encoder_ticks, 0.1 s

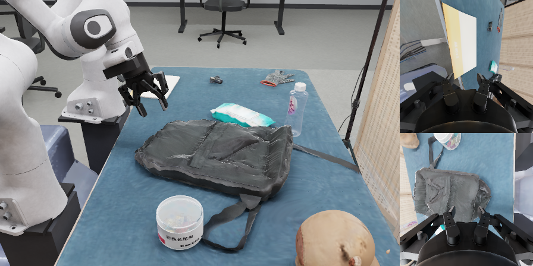R joints 10 -33 57 -169 9 154 105, 241 16 149, 38 -11 -92, -92 5 -39, 58. L joints 132 -9 -14 -173 -43 119 33, 32 429 80, 73 -17 -67, 65 -14 75, 59. Camera 466 -835 601, -9 85 -52, 99 11 0
2166,1676,2691,128,2149,3798,3241,58,3544,1947,1886,76,1561,3407,2421,59

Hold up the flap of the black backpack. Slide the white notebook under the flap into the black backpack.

2149,1669,2709,126,2134,3808,3260,58,3544,1947,1887,77,1561,3407,2421,59
